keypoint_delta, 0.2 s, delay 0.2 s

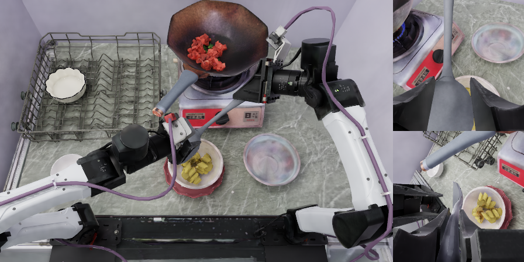R 131 616 450, -83 40 39, 56 63 53, 12. L 17 697 374, 82 17 55, 53 16 -83, 46. Camera 956, 4 87 48, 100 -4 0

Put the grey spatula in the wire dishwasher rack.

R489517505504515491489502475 L499503499502503496497502504
